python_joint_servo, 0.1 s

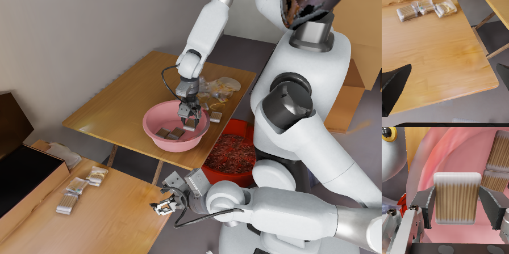R joints 55 77 -117 104 80 -33 -21, 390 -77 118, 0 1 -100, 100 6 0, 52. L joints 121 -70 -71 -136 -27 27 28, 293 341 182, 79 -20 -58, -24 -97 0, 98. Camera -51 834 970, 33 -69 -65, -90 -43 0
right.servo_j([0.964, 1.349, -2.035, 1.821, 1.393, -0.581, -0.360])
right.gripper.move(0.052)
left.servo_j([2.119, -1.217, -1.234, -2.380, -0.472, 0.476, 0.489])
left.gripper.move(0.098)

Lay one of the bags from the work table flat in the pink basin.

right.servo_j([0.905, 1.314, -2.128, 1.696, 1.380, -0.515, -0.384])
right.gripper.move(0.040)
